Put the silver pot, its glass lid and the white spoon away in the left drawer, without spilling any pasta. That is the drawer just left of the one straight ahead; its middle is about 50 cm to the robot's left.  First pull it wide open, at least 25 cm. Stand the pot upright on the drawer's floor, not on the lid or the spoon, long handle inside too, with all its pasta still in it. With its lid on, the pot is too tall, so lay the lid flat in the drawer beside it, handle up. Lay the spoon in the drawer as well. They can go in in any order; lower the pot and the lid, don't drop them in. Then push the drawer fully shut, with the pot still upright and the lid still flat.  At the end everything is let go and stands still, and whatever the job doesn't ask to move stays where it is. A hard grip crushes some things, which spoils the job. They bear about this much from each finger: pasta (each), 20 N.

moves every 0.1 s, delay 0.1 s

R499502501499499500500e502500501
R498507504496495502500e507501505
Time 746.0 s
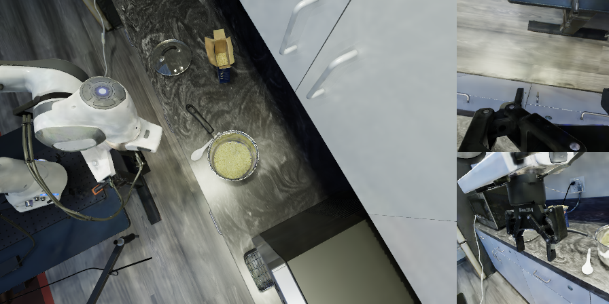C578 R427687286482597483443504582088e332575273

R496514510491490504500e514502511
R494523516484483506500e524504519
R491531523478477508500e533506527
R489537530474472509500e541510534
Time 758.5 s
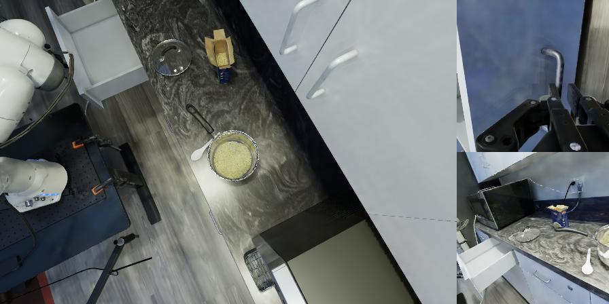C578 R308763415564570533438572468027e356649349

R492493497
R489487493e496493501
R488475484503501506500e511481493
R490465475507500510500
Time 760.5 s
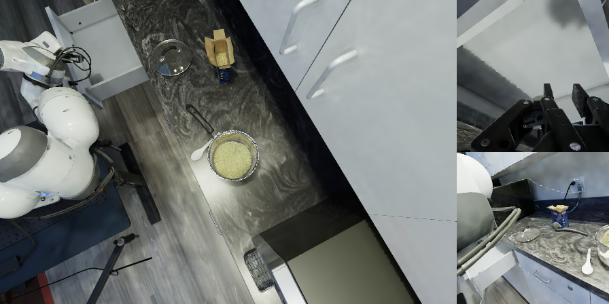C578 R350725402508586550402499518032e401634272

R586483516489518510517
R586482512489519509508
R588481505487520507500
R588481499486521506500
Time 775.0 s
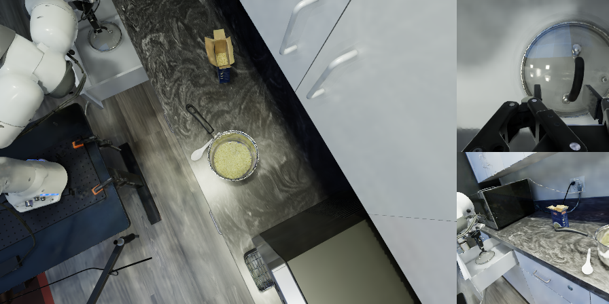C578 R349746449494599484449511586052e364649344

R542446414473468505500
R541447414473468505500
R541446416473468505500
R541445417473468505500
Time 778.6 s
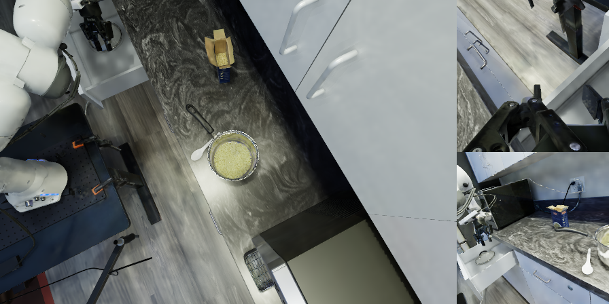C578 R375717402510574433408532522052e372633335

R502500498e501497498
R507501494500498502500e503491494
R517502488501497504500e505482488
R530503478501496507500e507470480
R545502463502496510500e509455470
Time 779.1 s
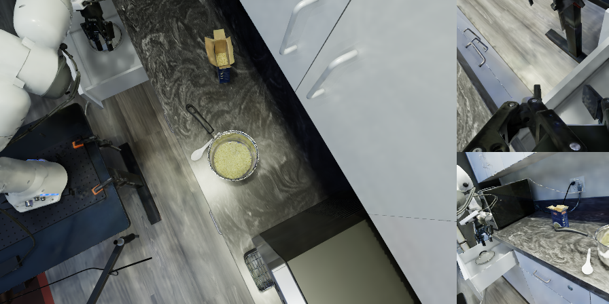C578 R377719402508575435407529522052e373631333

R560498447503497512500e508440459
R573493431505499513500e505429449
R583487414508503512500e499421441
R590481400511508511500e490416434
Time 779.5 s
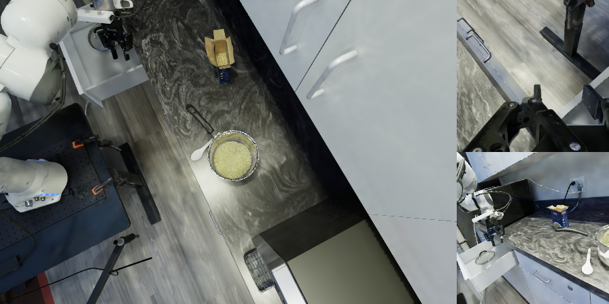C578 R397721390497580440404515524052e376620324

R562482418508506507500e487434448
R561476410512509505500e478434446
R561471403518512502500e468433442
R572462385524517499500e458429435
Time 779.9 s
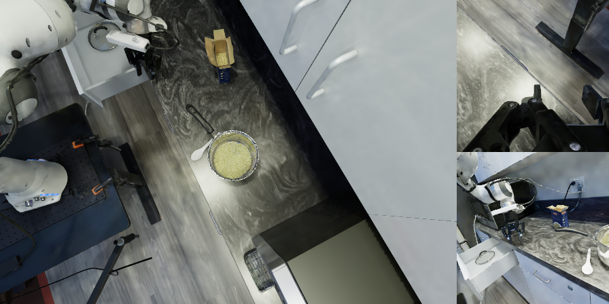C578 R423717368486587452407505536052e375604309

R550467405518513498500e463444447
R548460398521515495500e456447446
R541457397523516491500e449451448
R542452388526518486500e443454447
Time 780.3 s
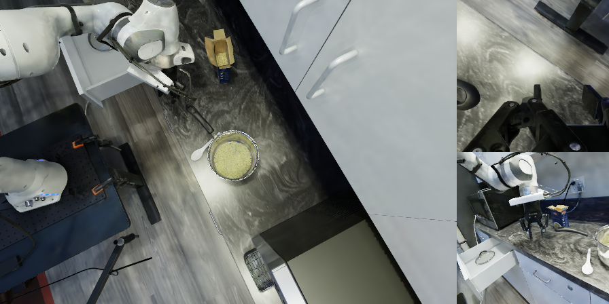C578 R447705340485596475414500551052e366590294

R537448382525519484500e439458447
R524451390522517483500e440465453
R508461412517513486500e446474464
R495476443512509490500e458482477
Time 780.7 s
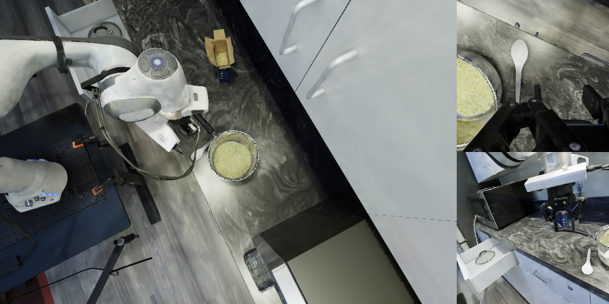C578 R464689306500600499426501567052e355581282

R487491472508504495500e471489488
R485501490505502498500
R486506497503500500500
R488507498
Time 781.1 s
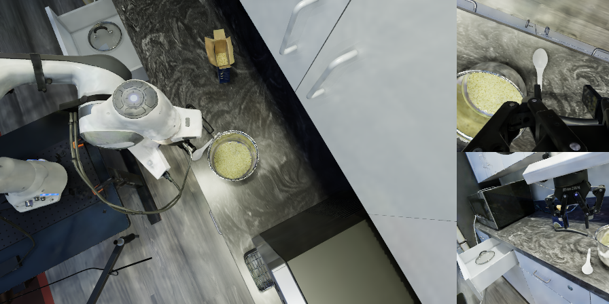C578 R463685300505600503428502570052e349579279

R489506496
R490505495
R491503494
R493501496
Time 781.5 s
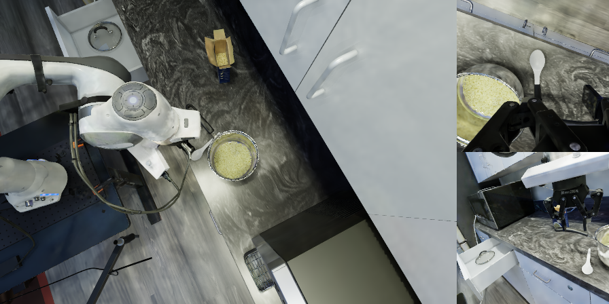C578 R462687299504600504428500570052e348578278

R495499499
R497498501
hold
hold
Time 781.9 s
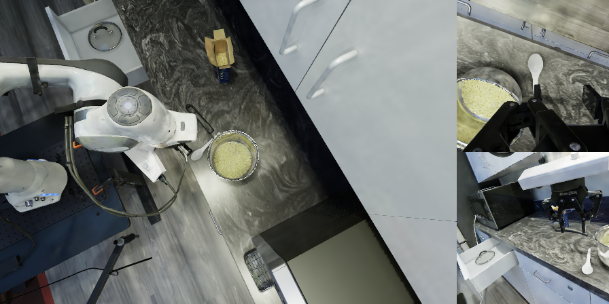C578 R460686299505600505428500570052e347578278

hold
R502501500
R502501500
R502501500
R502501500
R502501500
R502501500
R502501500
R502501500
R502501500
R502501500
R502501500
R502500500
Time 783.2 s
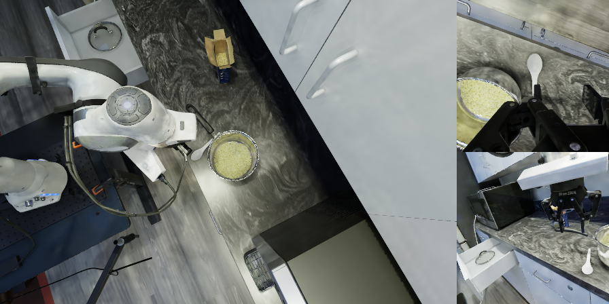C578 R460686299504600505428500569052e347578278

R502500500
hold
hold
hold
hold
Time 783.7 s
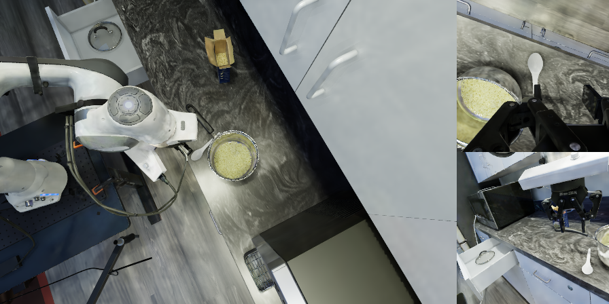C578 R461686299505600505428500569052e347578278

hold
R502509499502500498500
R504518499504500495500
R505530498507500493500
R503538495508499492500
R502542494509499492500
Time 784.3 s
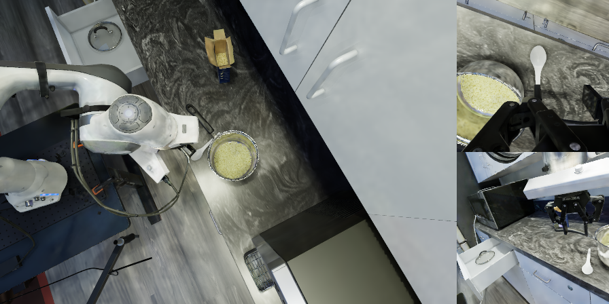C578 R464692300511599511428500570052e350579278

R502542493509499492500
R502542494509499491500
R503541495509499491500
R502540496508499491500
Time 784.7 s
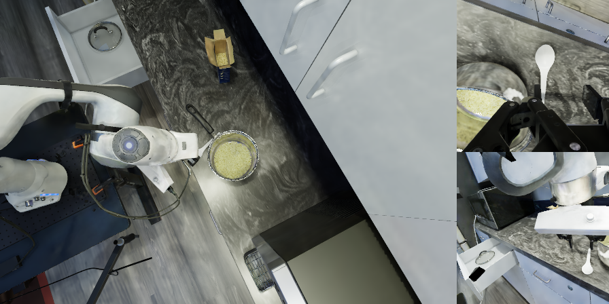C578 R467705298520596522428499570052e355581279

R503539497508498491500
R502535499506498492500
R503532499505498493500
R502527500503498495500
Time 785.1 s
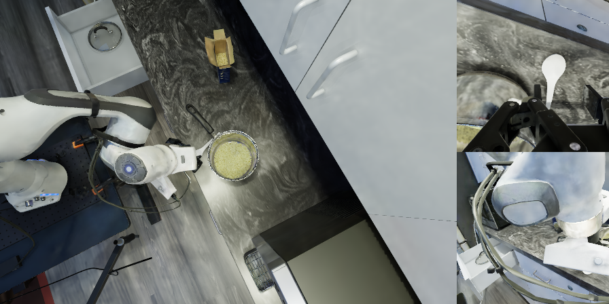C578 R468717298527591530428499569052e362584279

R503523502502499496500
R504518503
R505515504
R504512504
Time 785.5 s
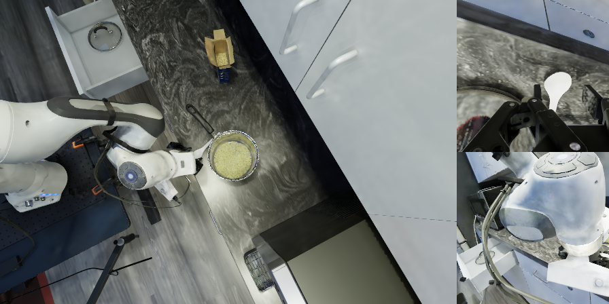C578 R468724298529590532428499569052e367587279

R504510503
R503509502
R503508502
R502505502
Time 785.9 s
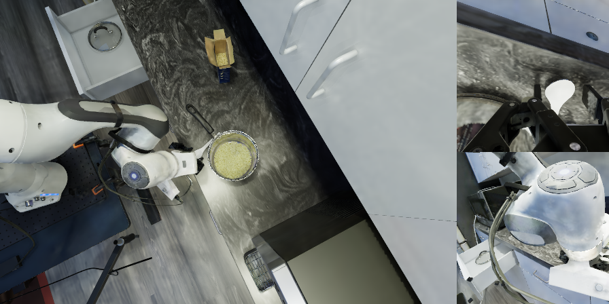C578 R469727298529590532428499569052e369589279

R502503502
R502500501
hold
hold
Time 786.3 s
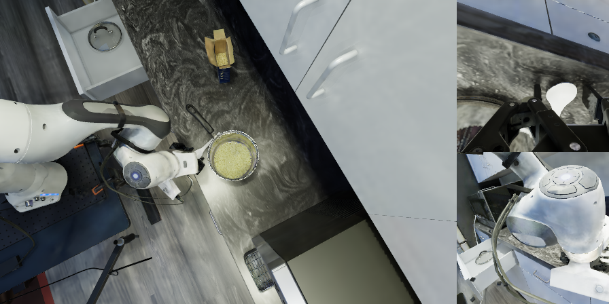C578 R469728299530590532428499569052e370589279

hold
hold
hold
hold
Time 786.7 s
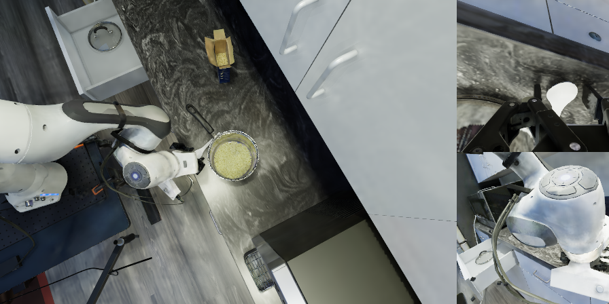C578 R469728299530590532427500569052e370590278

hold
R499500500500500500460
R499500500500500500460
R499500500500500500460
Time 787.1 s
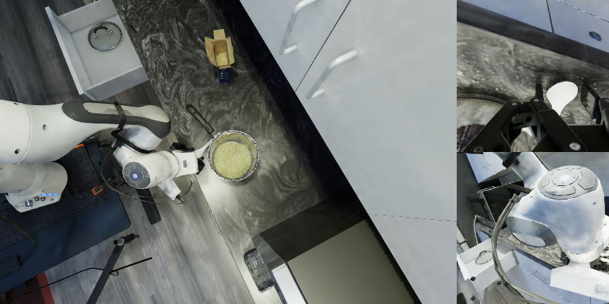C578 R470727299530590532427500569039e370589278

R498501499500500501461
R498502499500500501466
R498502499500500501466
R498502499500500501467
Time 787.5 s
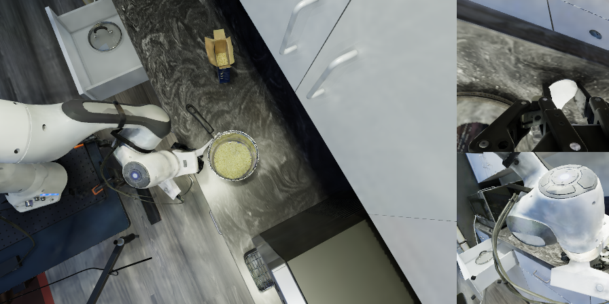C578 R470727299531590532427500569033e370589278

R498502499
R498502499
R498502499
R498502499
R496494498
R494487498
R481479495
R469471494
R458464494
R453459494
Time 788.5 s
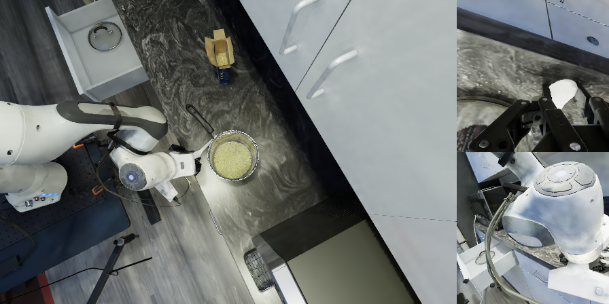C578 R465725296530590531428501569033e366587278

R458461496
R464466498
R475474500
R483481502
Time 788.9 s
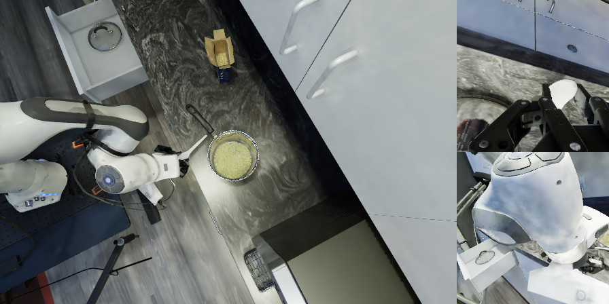C578 R456718294530590531428501569033e356581277

R490486503
R493488503
R495489503
R496488503
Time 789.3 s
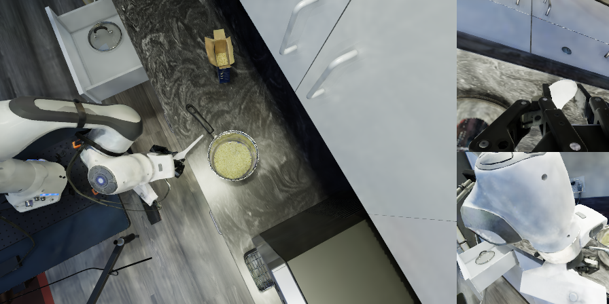C578 R454717294530590531427500569033e353580277

R497489503
R498491502
R498495501
hold
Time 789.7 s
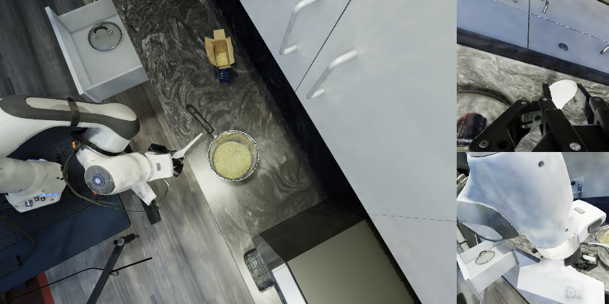C578 R453714295530590532427500569033e351579277

hold
R501503500
R501502500
R502502500
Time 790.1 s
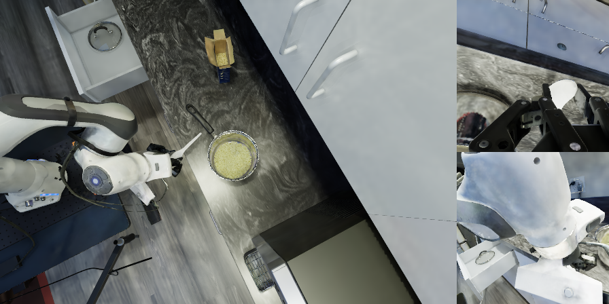C578 R453714295530590532427499569033e350579277

R502502500
R502502501
R502502501
R502502501
R502502501
R502502501
R502501501
R502501501
R503500501
R503500500
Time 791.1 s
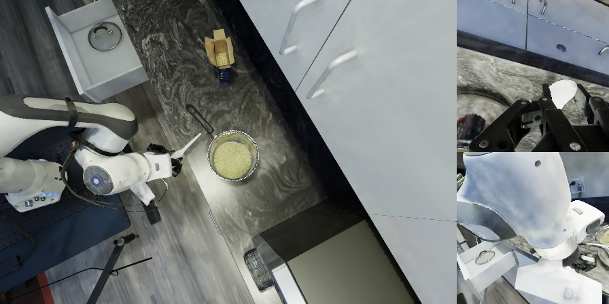C578 R453715295529590532427499569033e350579277

R503499500
hold
hold
hold
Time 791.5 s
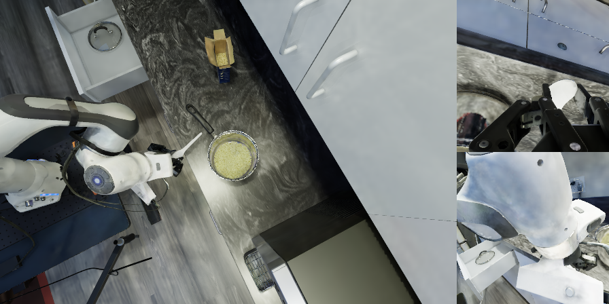C578 R454714295530590532427499569033e351579277

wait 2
R493501507500497500490
R486501514500494500490
R473502528500489501490
R461502539500485501490
R448501551501480501490
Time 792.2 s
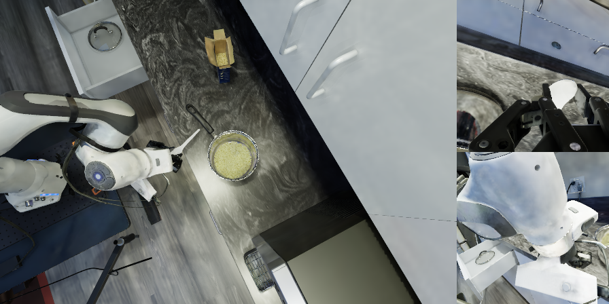C578 R450716301526590534423499563033e350579278

R439498559502477501490
R433495562502476501490
R431494563503476501490
R431494563503476500490
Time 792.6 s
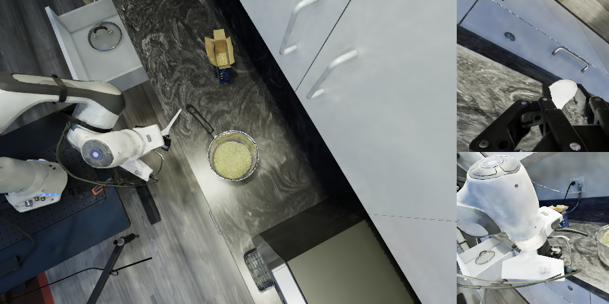C578 R434718320515591539410496543033e346578281

R431494562503476500490
R432495560503476500490
R433496560503476501490
R435498559503476501490
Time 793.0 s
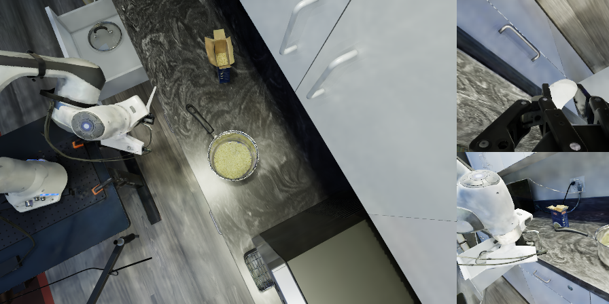C578 R415718341502590543402493519033e340577285

R436500560503476501490
R438504560503476501490
R440507561502476502490
R443512563501477504490
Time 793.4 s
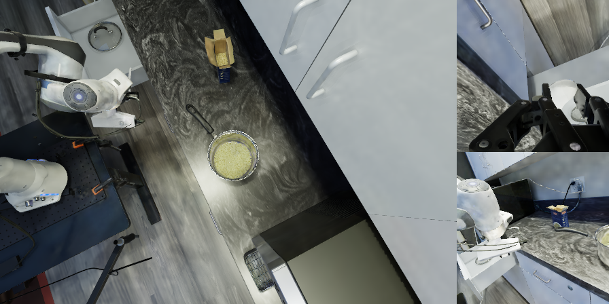C578 R396719360490590543401492494033e339577289

R446516566500478506490
R449520568499479507490
R451524569498481509490
R452526570497481509490
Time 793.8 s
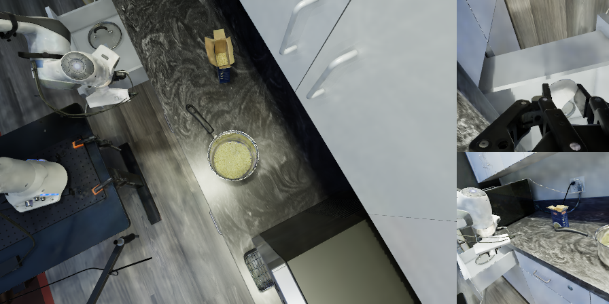C578 R379723379477590537405487471033e344580296

R453528571497482510490
R453528573497482510490
R453528574497482510490
R452530573497482510490
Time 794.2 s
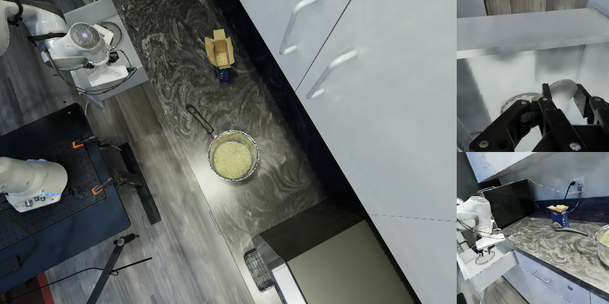C578 R364731399463589527414479453033e354589309

R453531572497482510490
R454541564497485509490
R455550557497489507490
R458558543498493505490
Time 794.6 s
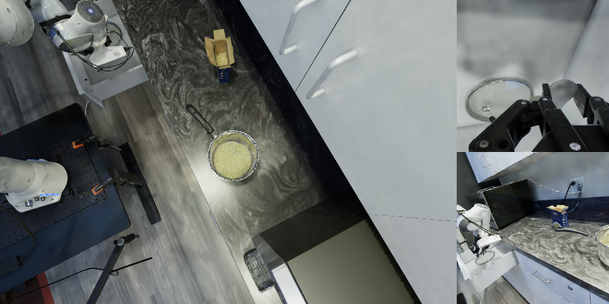C578 R349741418454587517425472440033e359603324

R460562532499497504490
R469555524
R477546520
R485533516
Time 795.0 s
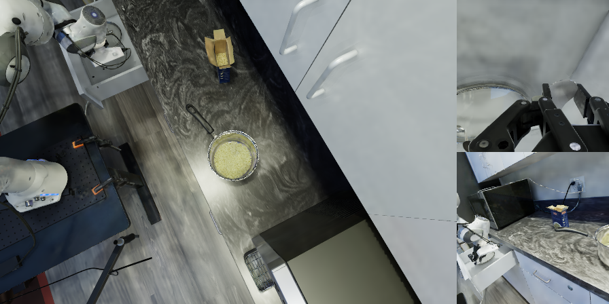C578 R337759424450586514429468437033e361617335

R490523514
R492516513
R493513512
R494511510
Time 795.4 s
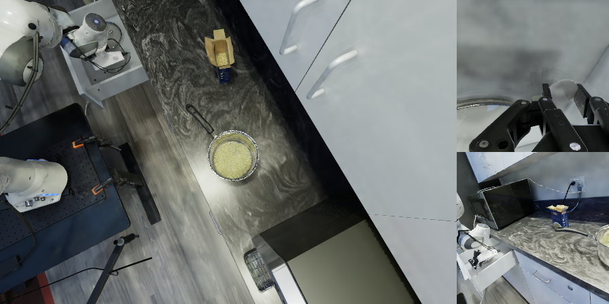C578 R333767426450585514429468438033e361624339

R494509509
R497506507
R499502507
R500499506
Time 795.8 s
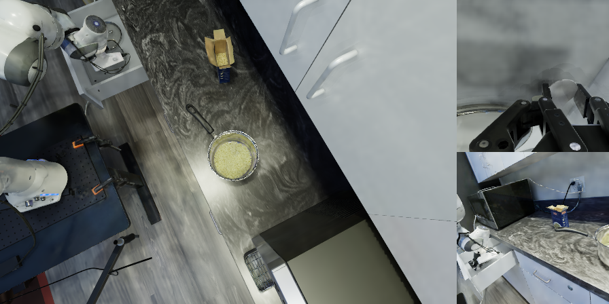C578 R332769427450585514429468438033e361627341

R501499505
R500499505
R500499504
R500498504
R500499503
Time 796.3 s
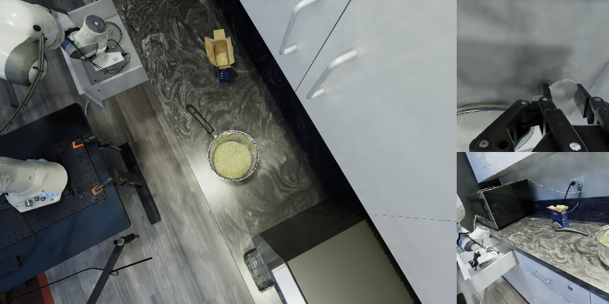C578 R332769428450585515428469438033e361627341

R500499501
hold
hold
hold
R500499499500500500514
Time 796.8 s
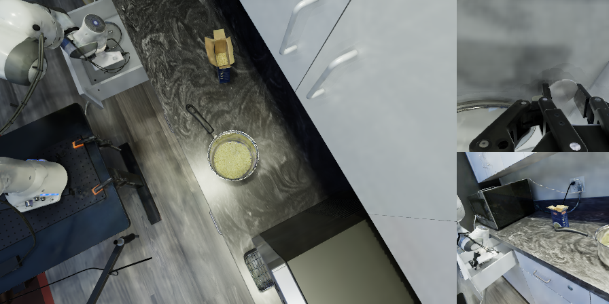C578 R332769428450586515428469438033e360627341

R500499499500500500514
R501498499500500500514
R501498499500500500507
R505490498
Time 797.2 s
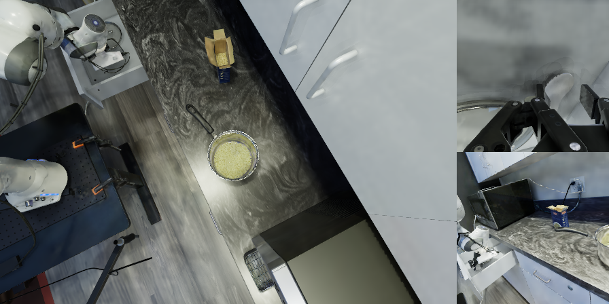C578 R332769428450586515428469438047e361627341

R510482496
R519465493
R528450489
R535433480
